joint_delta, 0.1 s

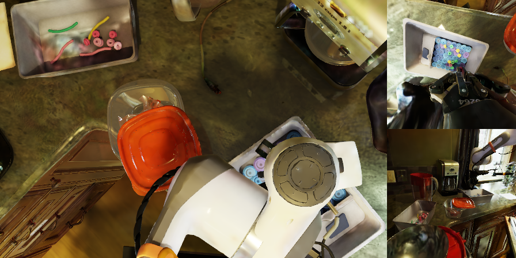R joints -13 -3 -16 -130 -1 128 5, 447 -253 129, -1 0 -100, 56 83 0, 13. Camera 468 -213 999, 5 16 -99, 6 -99 -16

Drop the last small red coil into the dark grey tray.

R509499505503500498513487
